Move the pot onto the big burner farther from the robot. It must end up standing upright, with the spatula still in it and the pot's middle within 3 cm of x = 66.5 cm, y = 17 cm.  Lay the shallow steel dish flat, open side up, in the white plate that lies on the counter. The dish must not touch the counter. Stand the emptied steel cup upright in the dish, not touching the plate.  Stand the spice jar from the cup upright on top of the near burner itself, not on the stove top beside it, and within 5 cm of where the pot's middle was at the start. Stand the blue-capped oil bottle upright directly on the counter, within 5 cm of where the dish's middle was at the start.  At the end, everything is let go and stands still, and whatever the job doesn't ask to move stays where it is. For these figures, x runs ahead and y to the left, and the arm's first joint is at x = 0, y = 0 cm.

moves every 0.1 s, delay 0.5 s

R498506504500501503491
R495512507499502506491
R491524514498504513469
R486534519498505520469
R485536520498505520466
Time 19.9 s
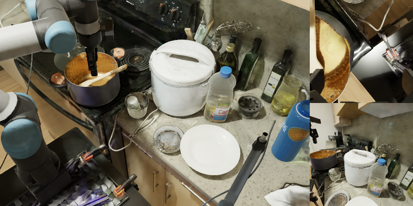C547 R447669445497600500512500401085

R486535519498505519469
R489525514498504514479
R492517509499502509491
R495510505499501506500
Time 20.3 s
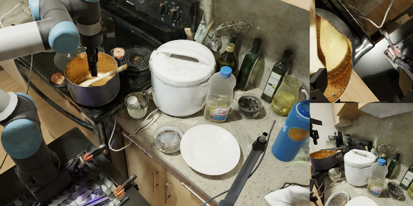C547 R446673447491600500510500400076

R497505503500500503500
R498503501
R498502501
hold
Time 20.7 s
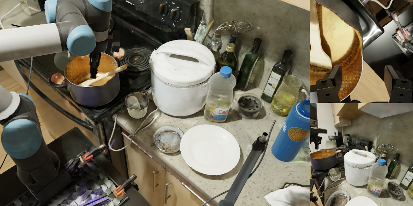C547 R444680452477597499506500400045

hold
hold
hold
hold
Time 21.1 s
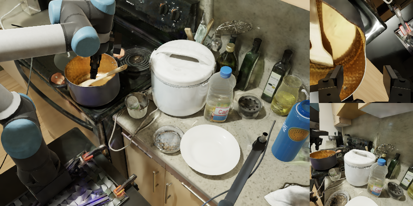C547 R443681452474597499505500400045

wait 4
R498507499499501500500
R495515498499502500500
R490531496500504500500
R486545494500506500500
R484554495500505500500
R483558496500504500500
R484557497
R485554498
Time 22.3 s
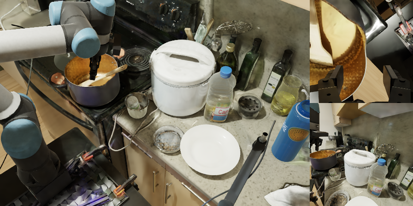C547 R442684452474596499505500400045

R488545499
R490536500
R493525500
R495517500
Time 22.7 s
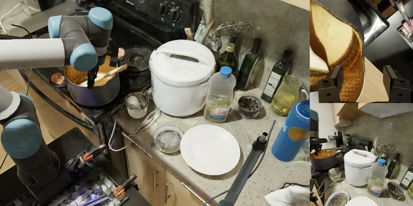C547 R438697451473596500501500400045

R497510500500500500460
R499506500500500500460
R500503501500500500460
hold
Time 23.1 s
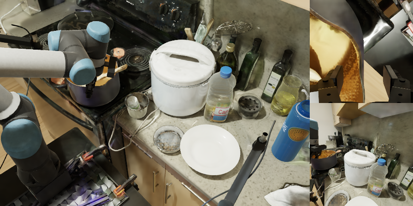C547 R435708451474596500500500400045

R500501501500500500466
R500500500500500500479
R500500500500500500493
R501500500500500500494
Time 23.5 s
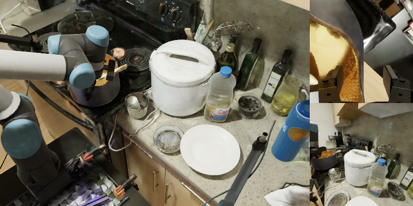C547 R434710450474596500501500400027

R501493500502500500494
R500487500503500500494
R500474501505500500494
R501463501507501499494
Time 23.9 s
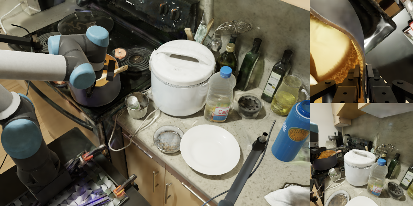C547 R434710451473596500501500400005

R502461501508501499494
R502461501508501499494
R502471501506500499493
R502479501504500499493
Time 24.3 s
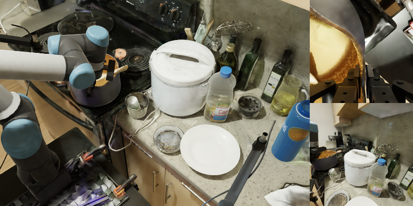C547 R434709450473596501501501400006

R502487501
R502491501
R503494501
R503495501
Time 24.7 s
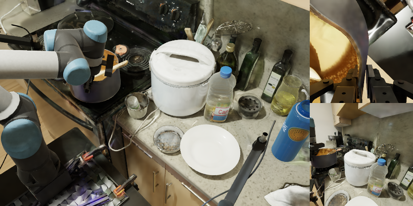C547 R434700451473596506500506400007

R503496501
R502497501
R501498501
hold
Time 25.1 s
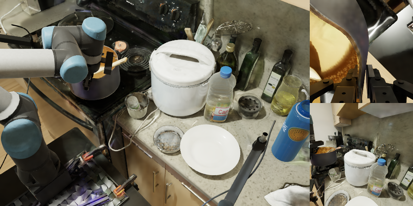C547 R434698451473596507501508400007

hold
hold
hold
hold
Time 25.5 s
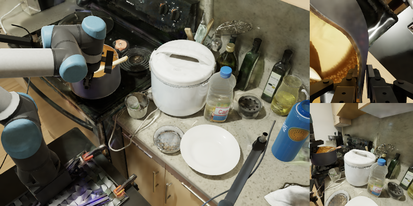C547 R435697451474596508500509400007

R500501507500502500493
R501501514500504500493
R502500528500508500493
R504500540500512500493
R505499557500517500493
R506499569500522500493
R507498580500526500493
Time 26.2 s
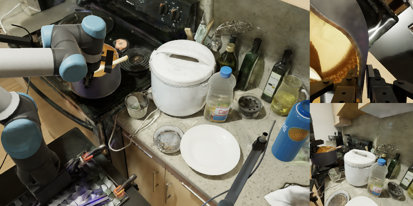C547 R435697452474596509499509400007

R507498586500530500493
R506497589500535500493
R505496591500539500493
R505495591500540500493
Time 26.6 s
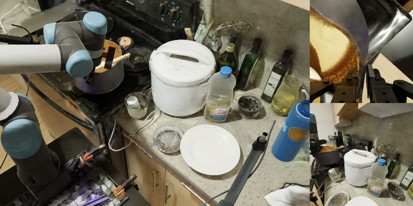C547 R436697462475596511488509401007

R505494591501540500493
R513495589501540500493
R521497586501539500493
R530502575501537500493
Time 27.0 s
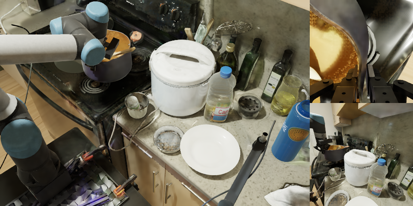C547 R438696482479596517463508408007

R537506564500535500493
R534518548500526500493
R530527536500519500493
R521535523500511499493
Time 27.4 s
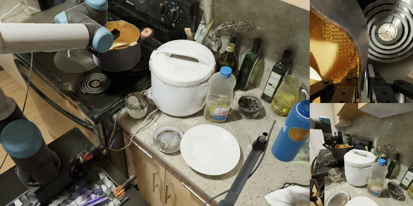C547 R440695503486596523434508425007

R513539514500506499493
R507535507500503499493
R503531503
R501523501
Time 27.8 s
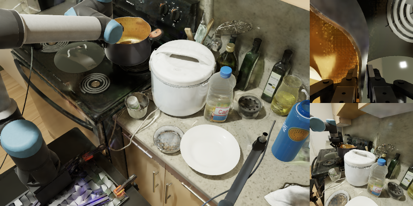C547 R448697517492596526417508445007

R501516500
R500511500
R500507500
R500505500500500499528
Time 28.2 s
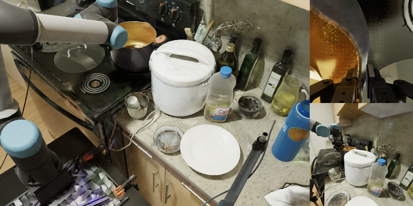C547 R451706521494596527414508450007

R500503500500500499528
R500503500500500499528
R500502500500500500528
R500502499500500500521
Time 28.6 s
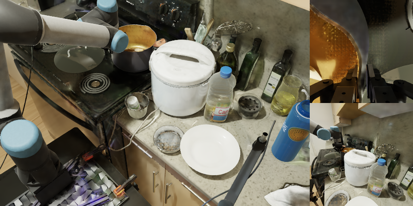C547 R451709521494596527414508450007

R499502499499500501508
R499503498
R499502498
R499502499
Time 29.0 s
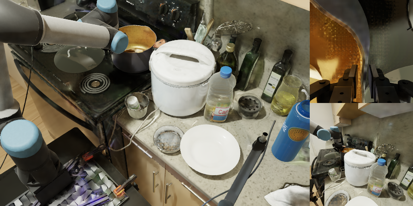C547 R452709521495596527414509450027

hold
hold
hold
hold
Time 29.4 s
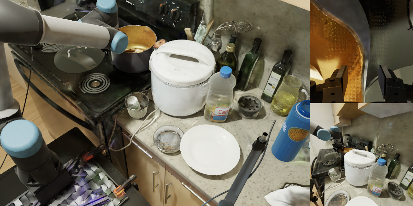C547 R452709521494596527414509450035

hold
hold
R501491498
R502483496
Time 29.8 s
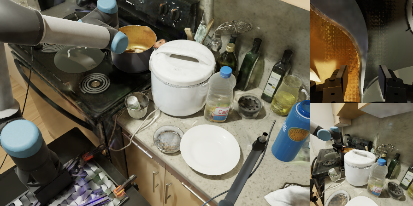C547 R451710521494596526414508450035

R503467491
R504452487
R506440482501501499500
R508433478501502499500
R518433465500513500508
R528435453499523501508
R534450435499534502512
R537464420498542503512
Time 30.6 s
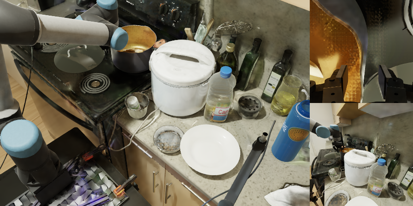C547 R452702519493596526414508450035

R533487409498547503511
R528506402498550504508
R525523400498551504510
R523535401498551504508
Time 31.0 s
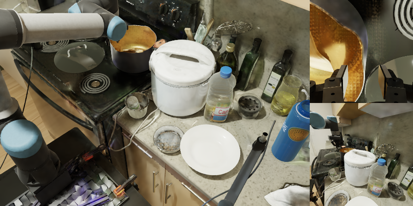C547 R457687510496596526408507460041

R523543403498549503509
R524549405498546503508
R523549412498541503507
R522547419498536502506
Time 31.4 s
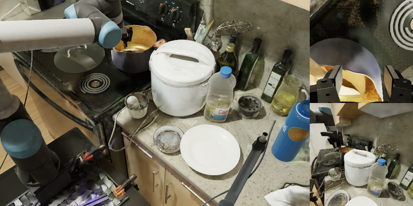C547 R465684488503597525400504498050

R518539435499528502500
R515532448499522501500
R510521466499514501500
R506513479499509500500
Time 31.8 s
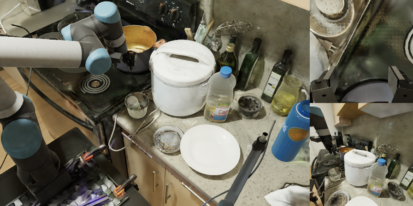C547 R470694466509597521407501538058

R503507488500505500500
R501504493
R500502496
R499501498
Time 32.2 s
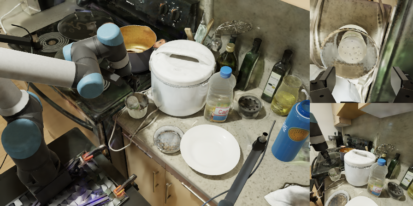C547 R475704451512598517418500557061

hold
hold
hold
hold
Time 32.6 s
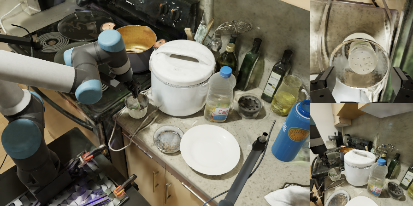C547 R475705448512598517420500561061

hold
hold
R501505502500504500500
R501511503500508500500
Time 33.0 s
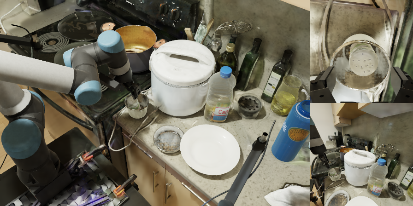C547 R475705448513598517421500561061

R503523506500517500500
R503534508499525500500
R504540509499523500500
R504543509499519500500
R504538507500512500500
R503533505500506501500
R502524504500503501500
R501517502
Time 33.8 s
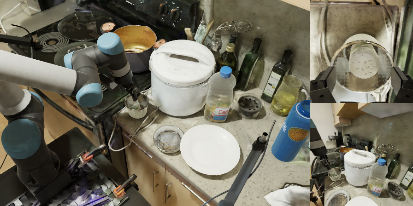C547 R476711449515598515431500572061

R500511502
R500507501
R499505501499500500460
R499503501499500500460
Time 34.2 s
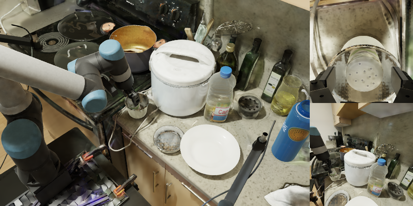C547 R477719451517598513438500579061

R499503500499500500460
R499502500
R499502500500500500460
R499499500500500500460
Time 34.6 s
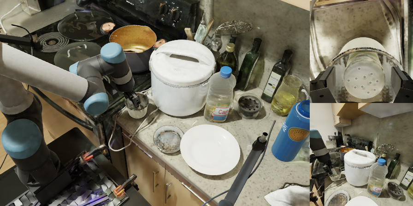C547 R478721451517598513439500579061

R499494500500500501460
R499488500500500501460
R499477500
R500466500
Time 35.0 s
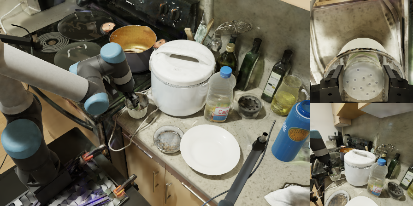C547 R478722451517598512439500579042

R501453500
R501444500
R501441500
R501442500
